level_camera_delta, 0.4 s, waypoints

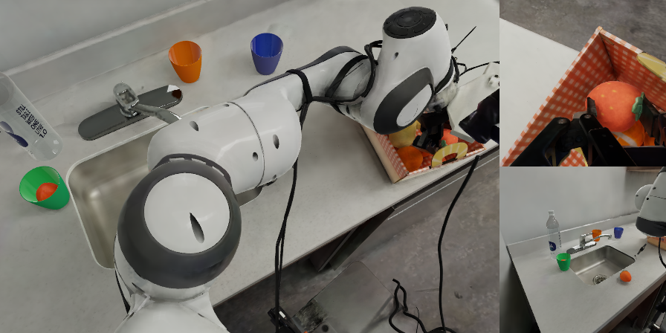R 397 687 401, 52 85 -5, -54 27 -80, 46. Camera 769, 0 90 44, 100 0 0

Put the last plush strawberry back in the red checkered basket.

R508516502499499498462
